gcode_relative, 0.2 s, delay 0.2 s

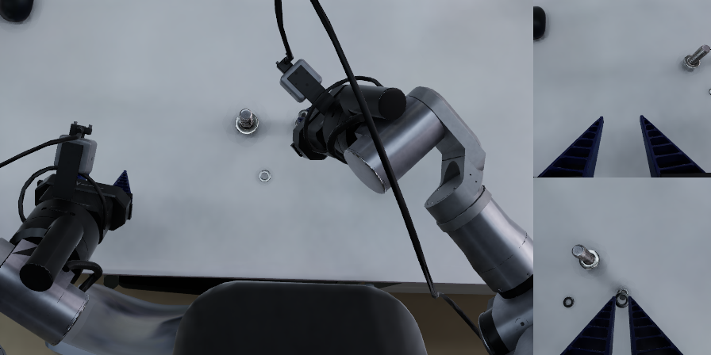R 426 -56 76, 36 40 -85, 75 -66 0, 18. L 324 226 119, 65 -12 -75, -18 -98 0, 48. Camera 132 -5 1137, 18 0 -98, 3 -100 0

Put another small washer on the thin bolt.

T1 G91 G1 X0.4 Y0.2 Z-2.5 A0.0 B0.0 C0.0 S11.4
T2 G91 G1 X0.0 Y0.0 Z0.0 A0.0 B0.0 C0.0 S48.7
